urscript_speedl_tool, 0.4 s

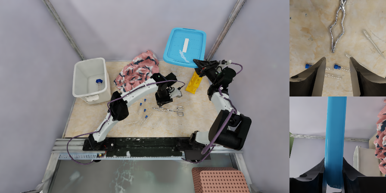R 276 528 517, -41 -8 91, -2 100 8, 17. L 83 757 368, 27 96 -5, 10 -8 -99, 39. Camera 859, -3 87 48, 100 3 0

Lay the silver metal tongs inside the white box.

speedl(in_tool([0.000, 0.000, 0.000, 0.00, 0.00, 0.00]), a=5) # right
rq_move(255) # right
speedl(in_tool([0.093, 0.034, 0.101, 0.02, 0.09, 0.34]), a=5) # left
rq_move(140) # left
